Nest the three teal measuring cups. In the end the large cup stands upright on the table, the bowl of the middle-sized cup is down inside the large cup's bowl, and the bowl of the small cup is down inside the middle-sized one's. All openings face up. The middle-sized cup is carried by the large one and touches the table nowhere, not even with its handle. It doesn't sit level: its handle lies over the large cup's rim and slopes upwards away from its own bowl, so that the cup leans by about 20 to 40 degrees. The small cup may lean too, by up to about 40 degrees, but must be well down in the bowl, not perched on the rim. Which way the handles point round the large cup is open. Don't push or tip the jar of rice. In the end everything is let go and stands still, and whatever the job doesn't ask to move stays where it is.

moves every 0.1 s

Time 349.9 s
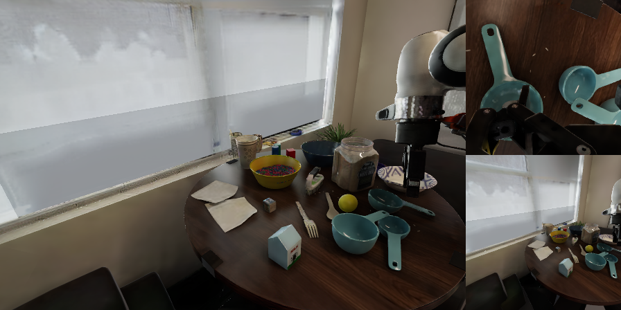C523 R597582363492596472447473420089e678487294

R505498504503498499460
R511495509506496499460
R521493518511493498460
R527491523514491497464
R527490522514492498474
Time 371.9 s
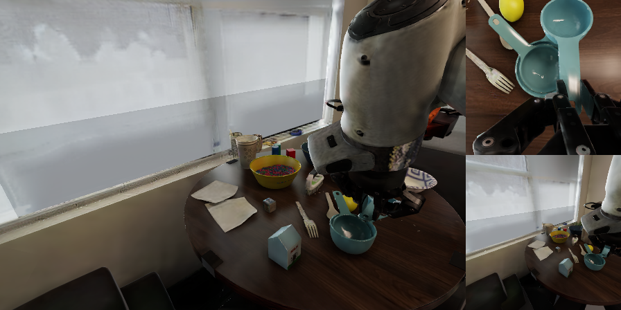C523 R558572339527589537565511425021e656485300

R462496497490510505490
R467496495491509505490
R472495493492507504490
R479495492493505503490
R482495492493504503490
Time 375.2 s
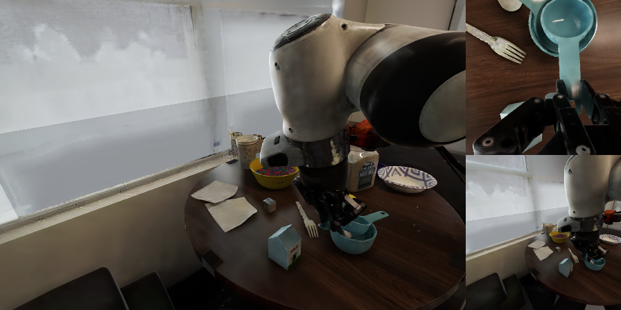C523 R541579340526595518551502414021e640488308

R498526501
R498522501501501503490
R499515502501501503490
R499510502502501504490
R498507502502501504526
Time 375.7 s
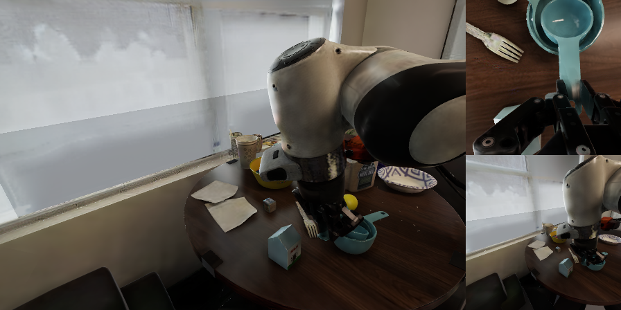C523 R541584340526595517552501414021e638489309

R498506501502501504526
R499506501502501504526
R499506501502501503517
R501505501502501503508
R502502502
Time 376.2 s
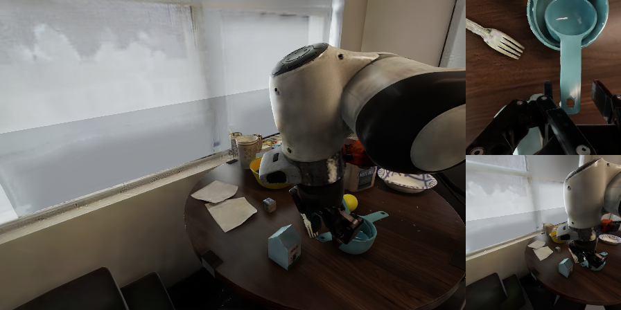C523 R540586340524596517551503414047e638488309

R503499502
R503497503
R502497503
R501498503
R500500503
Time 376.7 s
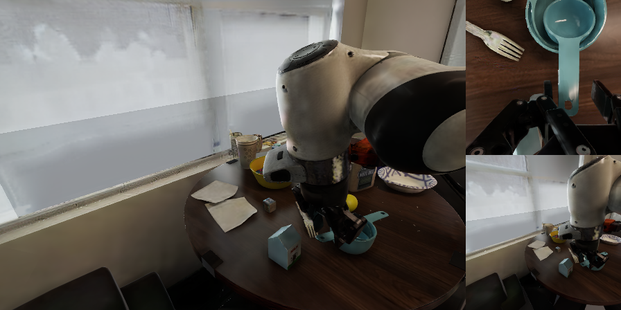C523 R541585340522596518551505414047e640488308

R499501502
R498492501
R497482499
R500464501497500502500
R504449502495500504500
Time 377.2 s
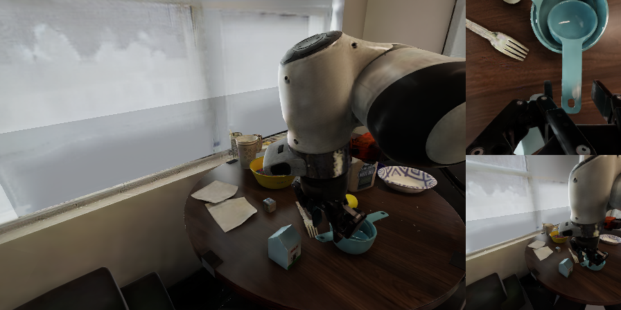C523 R540581341520596519550507414047e642487308

R510440503492500506500
R515437502490500507500
R515447500490499505540
R513459498491498504540
R508476494492498501539
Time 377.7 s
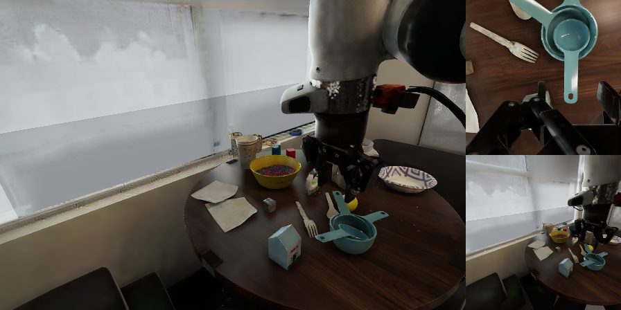C523 R544562345510598515548508413063e652485304

R504489492493498499530
R501496491494498497521
R500499491494498497512
R500499491494498497500
R500499491494498497500
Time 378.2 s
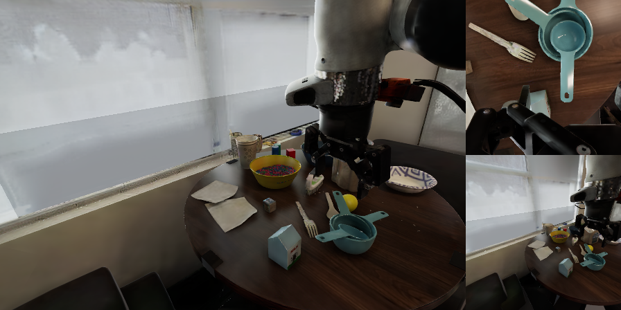C523 R545561344510599512549506413088e654485303

R498498494495498498500
R497498497497499499500
R496498500
R497499501
hold
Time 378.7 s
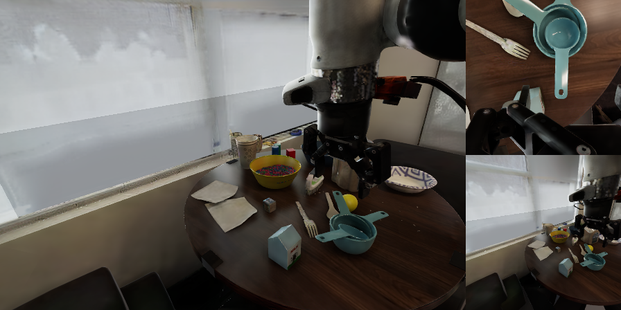C523 R545560343511599509550502413088e652485304

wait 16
R501501500
R501502500
R501502500
R501502500
R501502500
hold
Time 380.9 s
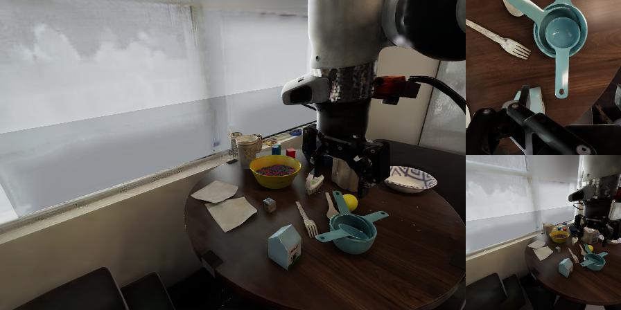C523 R545560343512599509550502413088e652485304

hold
hold
hold
hold
hold
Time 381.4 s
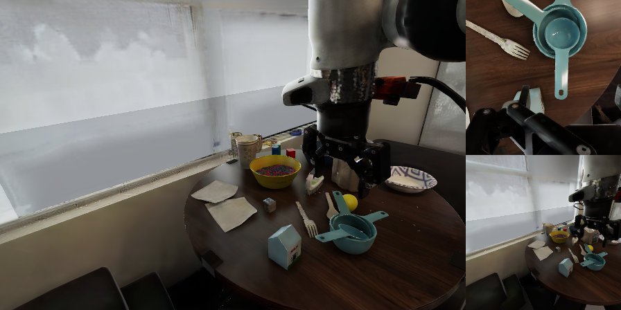C523 R545561343512599509550502413088e652485304

hold
hold
hold
hold
hold
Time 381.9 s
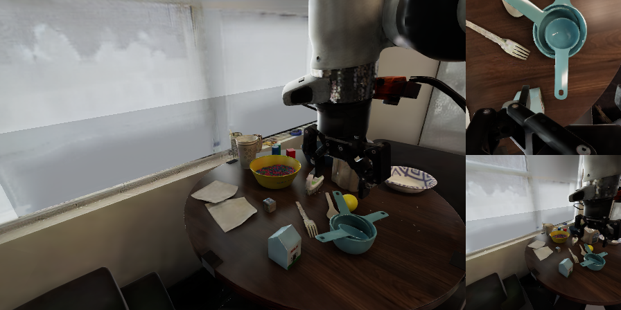C523 R545560343512599509550502413088e652485304

done
